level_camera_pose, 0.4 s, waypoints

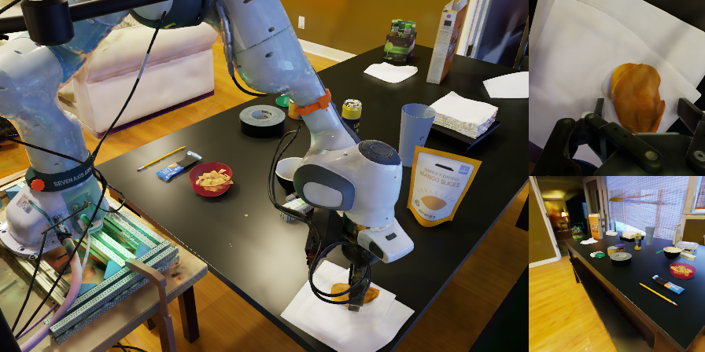R 188 708 609, 0 100 0, 23 0 97, 87. Camera 716, 0 57 82, 100 0 0
R547677402500600500523500597087

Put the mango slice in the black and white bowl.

R547677402500600500522500597088
